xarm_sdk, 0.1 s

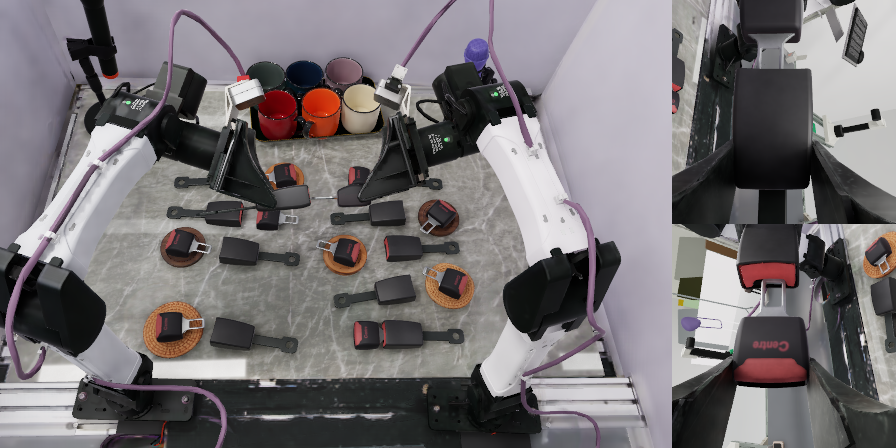R 238 -60 357, -27 94 -19, 50 -3 -86, 51. L 223 72 350, -23 -96 -14, -54 1 84, 49. Camera -165 12 963, 49 -4 -87, 2 -100 6
right.set_servo_cartesian([237.9, -60.3, 356.8, -102.5, -27.8, 21.7])
right.set_gripper_position(484)
left.set_servo_cartesian([222.7, 72.4, 350.0, 99.1, -31.4, -18.1])
left.set_gripper_position(468)

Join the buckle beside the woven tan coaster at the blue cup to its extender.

right.set_servo_cartesian([245.6, -51.4, 355.1, -102.6, -30.2, 22.3])
right.set_gripper_position(84)
left.set_servo_cartesian([230.4, 65.1, 346.6, 100.6, -31.6, -18.9])
left.set_gripper_position(47)
